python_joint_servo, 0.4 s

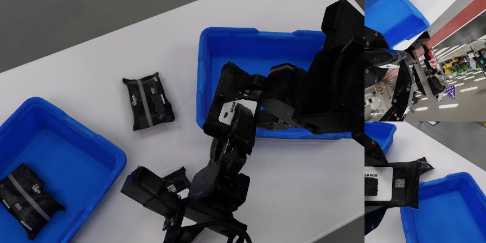R joints -24 -53 40 -124 -134 -10 -65, 462 -144 201, 47 27 -84, -59 -62 -52, 65. L joints -14 18 -58 -97 82 -10 9, 453 -140 196, 75 -65 -14, -19 -41 89, 23. Camera 214 66 810, 39 -18 -90, -42 -91 0
right.servo_j([-0.415, -0.920, 0.696, -2.170, -2.331, -0.174, -1.134])
right.gripper.move(0.065)
left.servo_j([-0.237, 0.314, -1.014, -1.700, 1.426, -0.180, 0.162])
left.gripper.move(0.023)

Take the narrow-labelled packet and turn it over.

right.servo_j([-0.413, -0.922, 0.694, -2.170, -2.337, -0.169, -1.131])
right.gripper.move(0.104)
left.servo_j([-0.237, 0.315, -1.011, -1.704, 1.427, -0.180, 0.164])
left.gripper.move(0.000)
